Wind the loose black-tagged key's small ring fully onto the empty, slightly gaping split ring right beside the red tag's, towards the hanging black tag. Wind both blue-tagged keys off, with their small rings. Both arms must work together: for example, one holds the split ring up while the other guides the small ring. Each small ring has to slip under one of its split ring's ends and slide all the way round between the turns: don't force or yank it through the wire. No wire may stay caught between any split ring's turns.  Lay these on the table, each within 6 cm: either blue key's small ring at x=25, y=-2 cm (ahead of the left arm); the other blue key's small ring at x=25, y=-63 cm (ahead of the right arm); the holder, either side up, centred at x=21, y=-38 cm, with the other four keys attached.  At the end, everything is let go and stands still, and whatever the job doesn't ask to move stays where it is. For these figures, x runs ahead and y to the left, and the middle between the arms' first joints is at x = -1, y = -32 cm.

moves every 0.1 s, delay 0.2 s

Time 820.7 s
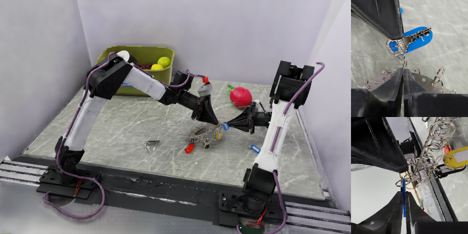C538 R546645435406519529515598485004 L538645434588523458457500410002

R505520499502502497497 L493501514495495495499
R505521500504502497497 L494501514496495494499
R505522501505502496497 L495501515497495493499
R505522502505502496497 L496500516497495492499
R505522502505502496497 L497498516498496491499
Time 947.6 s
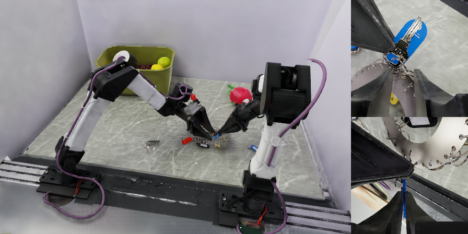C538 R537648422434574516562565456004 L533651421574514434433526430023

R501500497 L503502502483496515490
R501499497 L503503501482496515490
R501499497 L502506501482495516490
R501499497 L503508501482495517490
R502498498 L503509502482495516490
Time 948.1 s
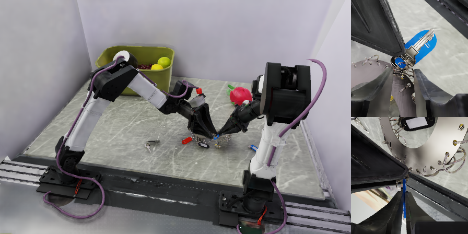C538 R537648421434574515562565455004 L534649421575514435434504425023

R502498499501500499497 L504509503481495516490
R502498498 L504509503481495516490
R503498498500501499497 L504508502481495515490
R503497498 L504508503482495515490
R503498498 L504508503482495515490
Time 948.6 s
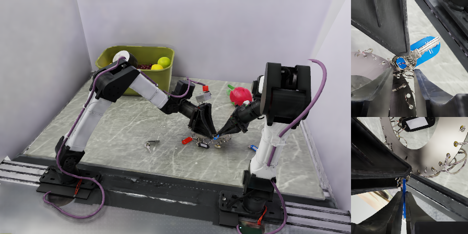C538 R537648421434573516561565455004 L534649421575514436440476424023

R503498498499501499497 L503509504482495516490
R502499498 L503510504481495516490
R502499499 L502510504486495512490
R501499499 L502510504490496508490
L502510504495497505490
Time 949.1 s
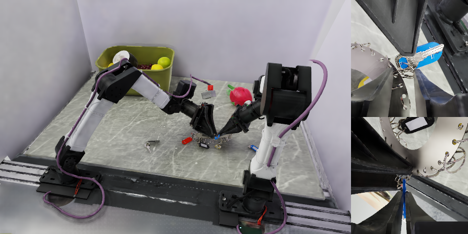C538 R538648421434573516561565454004 L535648421576513436449453429023

L501511504496498504490
L501512504497498504490
L501512504497498503490
L501511504498498503490
L500511504498498503490
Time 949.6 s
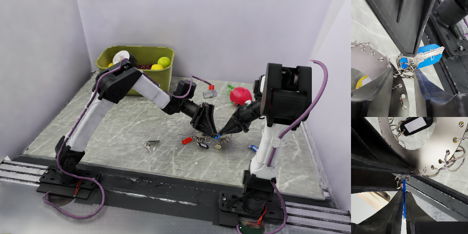C538 R538648421434573517561565454004 L536648421576513437451448430023

L499510503498498503490
L499510503499498503490
L499509502499498503490
L498508502499498503490
L498508502499498503490
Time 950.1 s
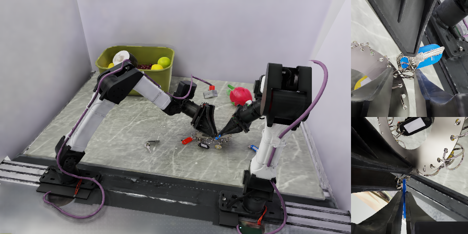C538 R538648421435574517561564454004 L536648421576512436450447431023

L498508502499498503490
L498508502499498503490
L498507502499498503490
L498507501499499503490
R499498500 L498506501
R499498500 L498505501
R499498500 L499504501
R499498500 L499503501
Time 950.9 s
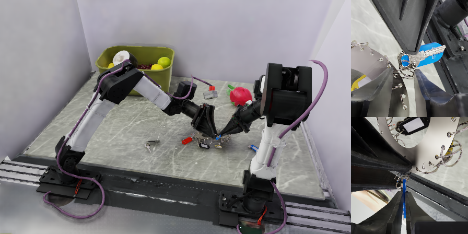C538 R539648421436575517562563454004 L536649421576512437451446431023

R499498500 L500503500
R498498500
R498498500
R498498500 L501498498
R499498500 L501498498
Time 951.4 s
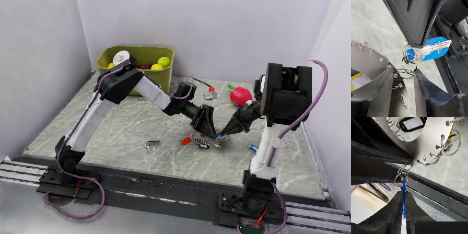C538 R539648421436575516562563453004 L536651422577514437454444431023

R499499500 L501498498
R498499500 L501498498
R499499500 L501498499
R499499500 L501498499
R499499500 L501498499
R499499500 L501498499
L500498499
L500498499
R499499500 L500498499
L500498499
R498499500 L500498499
R498499500 L500498499501500499509
L500498499
L500498499
hold
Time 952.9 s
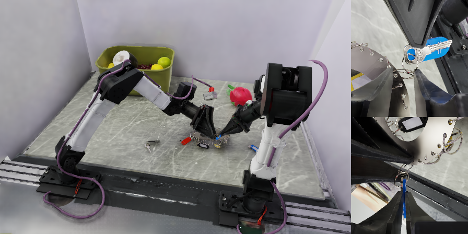C538 R539648421436575516562563454004 L536651422577514437454444431023

hold
L500498499500500499514
hold
L501498499501500499496
R502502501 L501497499500501498488
R502502501 L501497499500501499490
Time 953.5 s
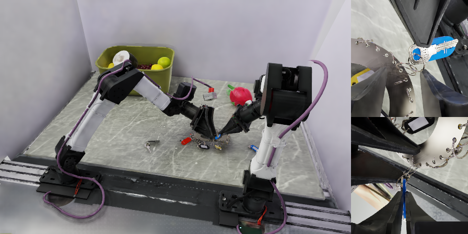C538 R538647421434573516561565454004 L536651422577514438454444431035

L502496500
L502496500
L502496500
L502497501
L502497501
L501497501
L502497501
L501497501
R501502501 L501497501505501495504
R500503502 L501496501510502492500
R500503502 L501497500514503489506
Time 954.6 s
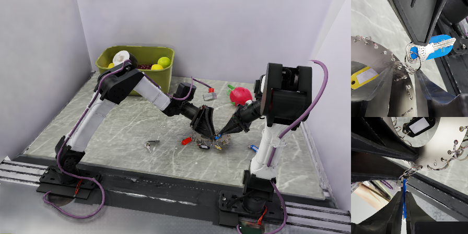C538 R538647421434573517560565454004 L535651421577514438454444431025

R500504503 L500496499516504487500
R500504503 L499496499518505485500
R500504504 L498495499519505484500
R500503504 L497494498520505483500
R500503504 L496494497521505483500
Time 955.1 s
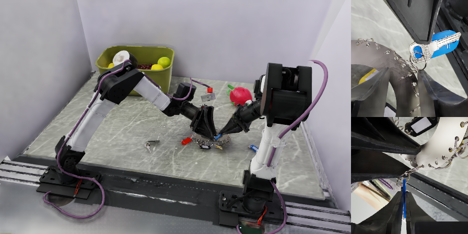C538 R538647421434573517561565454004 L536652423577514438447459425031

R501503505501500499497 L495493495521505482500
R501502505 L494491494522506482500
R501501505 L494491493522506482500
R501500504502499499497 L495490493522506482500
R501500504 L494491492521506482500
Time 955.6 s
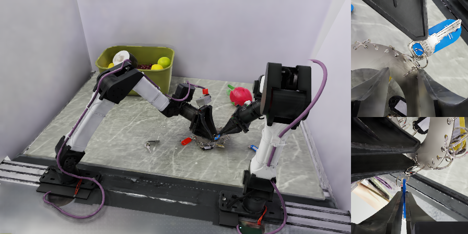C538 R538648421434574516561564454004 L536653423578514438440487421031

R501500503 L494491491521507482500
R501500502 L494489491521507482500
R501499502 L494489490521507482500
R500499502 L494490489515506487500
L494491489509505492500
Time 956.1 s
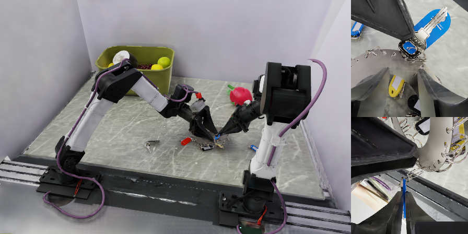C538 R538648422435574516562564455004 L536653424578514439437518424031

L494493489505505496500
L493493488502504498500
L493493488501504499500
L493493487499504500500
L494494488499504500500
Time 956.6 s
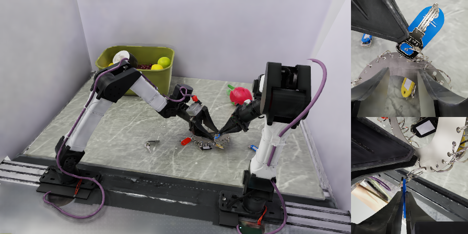C538 R538648422435574516562564455004 L536653424578514439438532428031

L495494490499503501500
L496496493499503501500
L496497496
L498498499
hold
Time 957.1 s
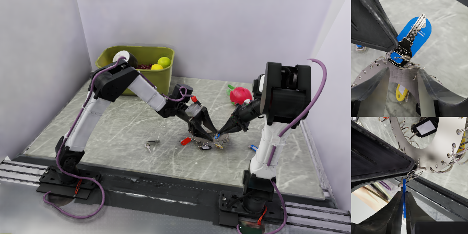C538 R538648422434574516562565455004 L535652421577515438436532430031

hold
hold
L500499502
L501499502
L501499503
